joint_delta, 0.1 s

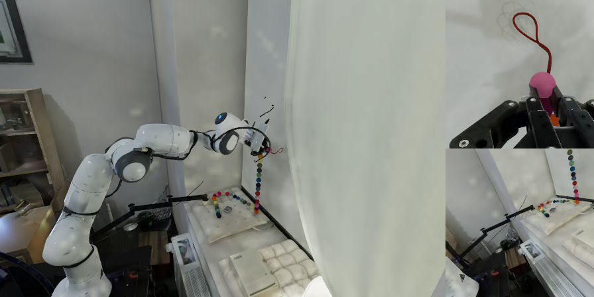R joints 6 28 13 -76 -13 159 -92, 847 254 515, 78 23 -58, -50 -31 -81, 17. Camera 392 -695 896, 21 92 -34, 98 -22 0

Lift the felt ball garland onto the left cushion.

R501506500507498500499483
